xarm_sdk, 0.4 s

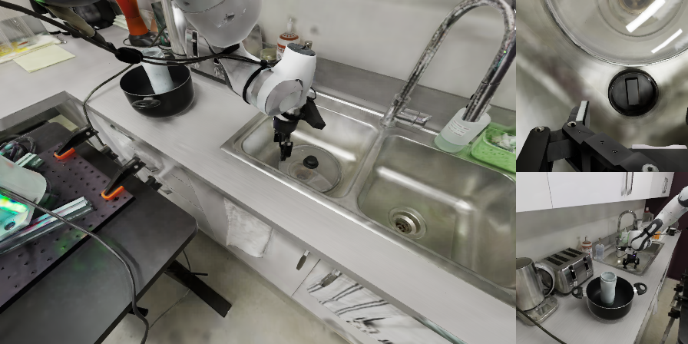R 568 -293 119, -2 8 -100, -73 -68 -4, 88. Camera 98 -519 661, 51 34 -79, 55 -84 -1
arm.set_servo_cartesian([567.9, -292.5, 118.5, -177.9, 4.0, -47.1])
arm.set_gripper_position(850)

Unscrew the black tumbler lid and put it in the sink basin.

arm.set_servo_cartesian([544.1, -285.7, 207.1, -179.7, 6.2, -46.7])
